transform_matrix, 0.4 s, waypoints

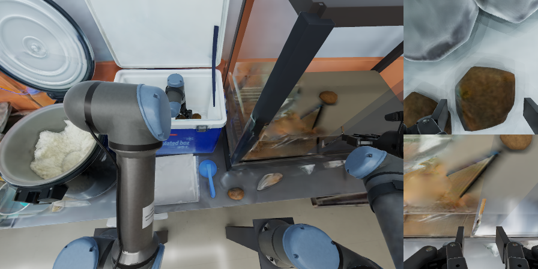R 317 -555 420, 58 2 -82, 4 -100 0, 38. L 655 73 67, 0 0 -100, 43 90 0, 81. Camera 71 -1 942, 47 -5 -88, -5 -100 3
right matrix: 0.816 0.039 0.577 0.317 0.033 -0.999 0.021 -0.555 0.577 0.002 -0.817 0.420; gripper: 0.038
left matrix: -0.904 0.428 0.003 0.655 0.428 0.904 0.000 0.073 -0.002 0.001 -1.000 0.067; gripper: 0.081

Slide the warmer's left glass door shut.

right matrix: 0.821 0.031 0.570 0.328 0.026 -1.000 0.017 -0.554 0.571 0.001 -0.821 0.403; gripper: 0.028
left matrix: -0.904 0.427 0.002 0.655 0.427 0.904 -0.001 0.073 -0.002 0.000 -1.000 0.067
